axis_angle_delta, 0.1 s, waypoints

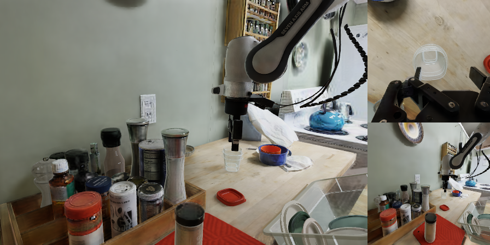R 465 174 96, 2 0 -100, -67 74 -1, 88. Camera 61 764 325, 73 -65 -21, -67 -74 1

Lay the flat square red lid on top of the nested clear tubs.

position: -1.5 1.7 0.2; rotation: 0.04 0.18 -0.98 5.6
